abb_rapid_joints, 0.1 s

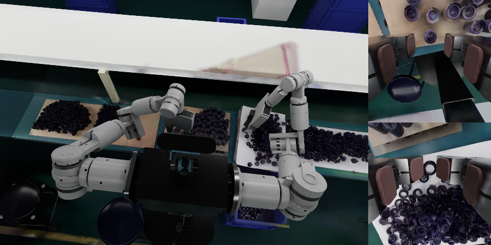R joints 155 -76 68 80 -132 131 -39, 459 -342 139, 2 14 -99, 94 -34 -3, 21. L joints -142 -109 156 -104 -54 128 -88, 350 56 158, 1 -1 -100, -26 -96 1, 62. Camera -184 -2 1309, 48 3 -88, 10 -99 2
T_ROB_R: MoveAbsJ [155.3,-75.7,67.8,79.8,-131.8,131.2,-38.8], vmax, fine, tool0;
T_ROB_R: g_MoveTo 21.3;
T_ROB_L: MoveAbsJ [-141.6,-108.8,156.2,-104.1,-54.2,128.2,-88.2], vmax, fine, tool0;
T_ROB_L: g_MoveTo 61.6;

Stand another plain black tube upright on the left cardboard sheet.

T_ROB_R: g_MoveTo 20.8;
T_ROB_L: MoveAbsJ [-139.6,-107.6,158.2,-103.8,-52.2,126.1,-87.2], vmax, fine, tool0;
T_ROB_L: g_MoveTo 60.3;
